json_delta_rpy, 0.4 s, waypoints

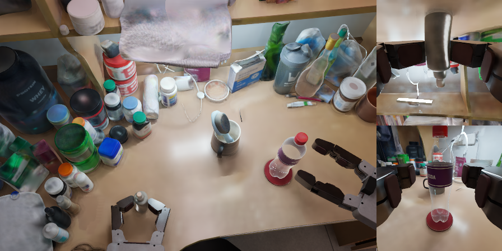R 339 -332 182, 69 72 -6, 72 -69 -3, 101. L 344 152 46, 95 -15 -26, 19 98 11, 10. Camera 71 50 991, 46 -7 -88, -15 -99 0

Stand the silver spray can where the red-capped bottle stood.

{"right": {"position": {"x": 0.0, "y": -0.2, "z": -0.2}}, "left": {"position": {"x": -0.5, "y": -0.1, "z": -0.4}, "grip": 0.22}}
